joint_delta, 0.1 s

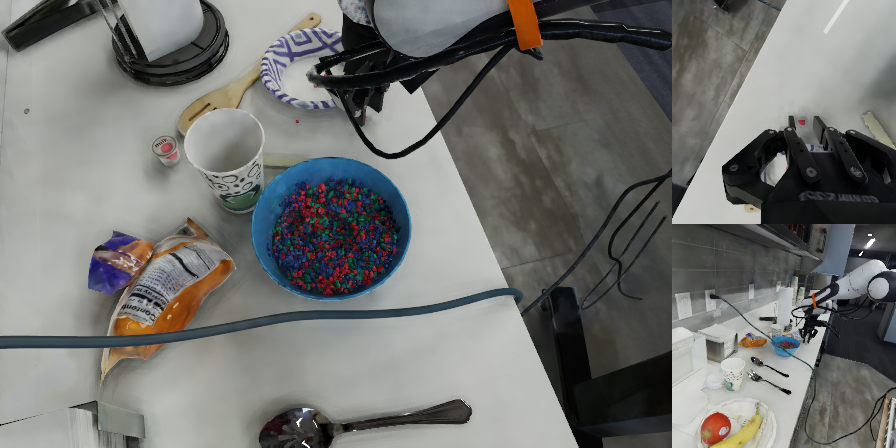R joints -12 35 -14 -93 11 127 9, 635 -272 25, 0 1 -100, 64 77 0, 31. Camera 655 169 539, 2 -46 -89, -100 -6 1

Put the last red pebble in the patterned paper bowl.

R500503500506497496502499
